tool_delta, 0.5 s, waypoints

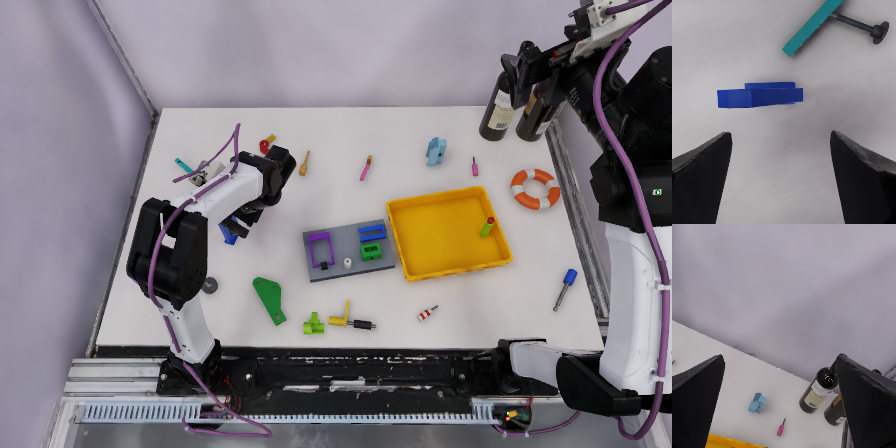R 259 404 496, -33 -8 94, 92 -26 30, 84. L -248 872 515, -65 72 26, 35 -3 94, 69. Camera 970, -2 87 49, 100 3 0

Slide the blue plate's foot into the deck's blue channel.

R500500500 L499491510504501501499
